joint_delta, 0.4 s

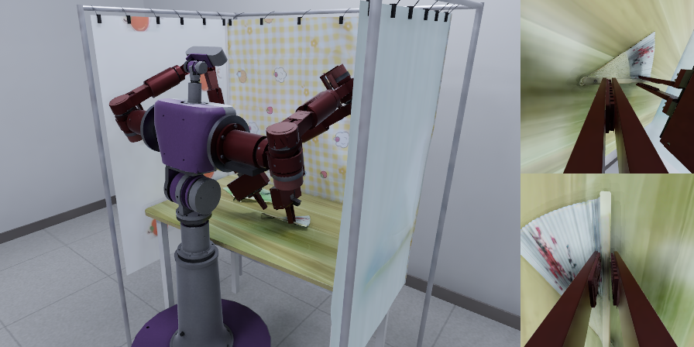R joints 18 93 -31 -103 -82 -70 2, 349 -159 29, 3 -24 -97, -99 -14 1, 10. L joints 151 -103 -109 -107 47 23 96, 330 -30 59, 20 -56 -80, 28 -75 60, 0. Camera -810 -966 741, 72 60 -34, 64 -77 0

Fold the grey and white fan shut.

R500503494510491505451495 L504506497499490498518500
